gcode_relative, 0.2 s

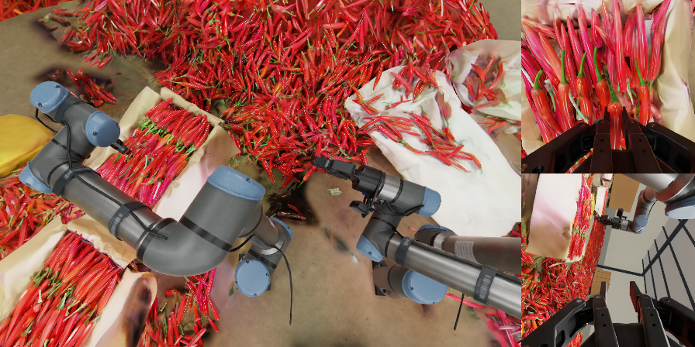R 332 95 432, 35 94 0, -22 8 97, 34. L 413 750 295, 0 -1 -100, 58 81 -1, 16. Camera 90 238 1050, 31 3 -95, 4 -100 -2

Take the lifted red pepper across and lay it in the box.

T1 G91 G1 X0.0 Y0.0 Z0.0 A0.0 B0.0 C0.0 S33.5
T2 G91 G1 X-0.1 Y10.4 Z-18.1 A0.0 B-0.2 C0.0 S15.4
